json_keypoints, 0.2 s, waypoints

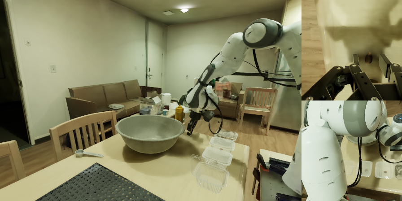R 535 -208 15, 21 0 -98, 0 100 0, 38. Camera 229 747 463, 54 -81 -23, -83 -56 2
{"arm": {"points": [510.3, -208.1, 132.6, 535.4, -237.4, 15.3, 535.3, -179.1, 15.2]}}

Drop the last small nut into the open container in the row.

{"arm": {"points": [510.4, -208.3, 132.5, 535.7, -237.8, 15.3, 535.6, -179.1, 15.2]}}
